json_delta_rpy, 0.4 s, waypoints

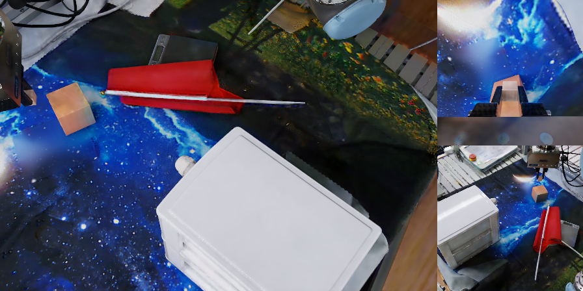R 588 -202 89, -13 12 -98, -68 -73 0, 19. Camera 775 327 754, -41 -28 -87, -61 79 4

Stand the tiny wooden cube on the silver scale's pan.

{"arm": {"position": {"x": -129.8, "y": 37.5, "z": 13.7}, "rotation": {"roll": 0.0, "pitch": -0.1, "yaw": -1.7}, "grip": 0.04}}
